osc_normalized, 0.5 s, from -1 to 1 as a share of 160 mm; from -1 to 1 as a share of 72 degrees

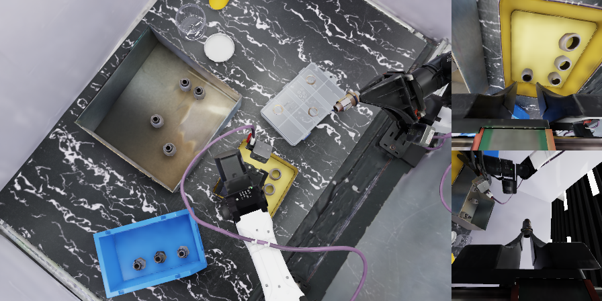R 177 -149 326, 37 93 3, -38 12 92, 18. L 273 121 60, 14 -27 -95, -97 -23 -7, 46. Camera 274 166 1027, 8 -11 -99, -80 -59 0

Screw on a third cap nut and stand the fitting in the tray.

[0.003, 0.000, -0.001, 0.000, 0.000, 0.000, 1.00, 0.020, -0.020, -0.082, -0.016, -0.016, -0.005, 0.00]
